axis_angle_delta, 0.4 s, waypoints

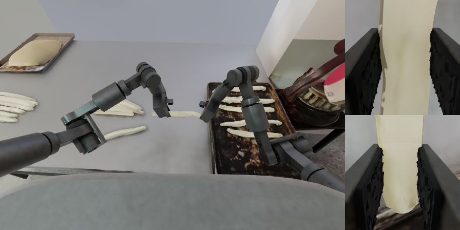R 539 -152 147, 15 19 -97, 88 -47 4, 18. L 563 39 143, 6 -26 -96, -99 -10 -3, 25. Base. Camera 63 -2 808, 59 2 -81, 1 -100 -1

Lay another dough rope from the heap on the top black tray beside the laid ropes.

right rotation: 0.21 0.82 0.53 0.1; gripper: 1.6
left position: 0.0 0.0 0.0; rotation: 0.05 0.72 -0.69 0.2; gripper: 2.2
base: -0.6 -1.8 -2.2
